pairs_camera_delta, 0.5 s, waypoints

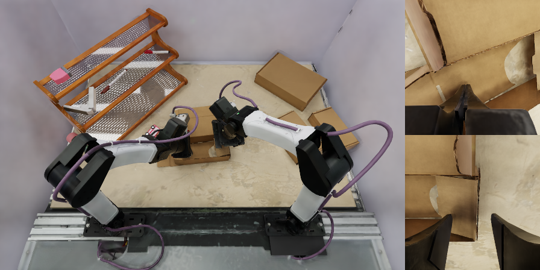R 93 35 897, -6 15 99, 99 -12 8, 54. L -49 67 924, 39 -3 92, 92 -5 -39, 0. Camera 861, 1 -48 -88

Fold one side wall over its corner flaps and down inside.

R: position x=+3 y=+3 z=+17 rotation rx=+1.4 ry=+0.8 rz=+0.7 grip=-19 | L: position x=-2 y=+3 z=+0 rotation rx=-1.0 ry=-0.6 rz=+0.8
